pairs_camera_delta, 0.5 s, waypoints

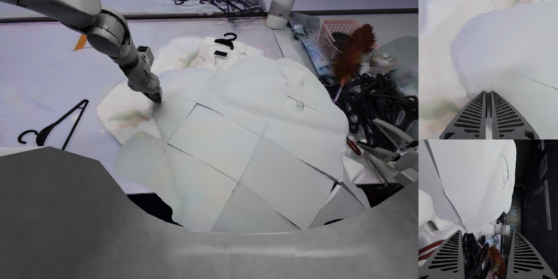R 578 -22 613, -39 -64 66, -13 -68 -73, 102. L -219 -168 719, 5 26 97, 99 14 -8, 9. Base. Head 0 60. Camera 653, -1 -50 -86

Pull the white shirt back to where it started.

R: position x=-2 y=+5 z=-1 rotation rx=-0.8 ry=-0.3 rz=+0.2 grip=+1 | L: position x=+0 y=+0 z=+0 rotation rx=+0.0 ry=+0.0 rz=+0.0 grip=+1 | head pan=+0.0 tilt=-0.1
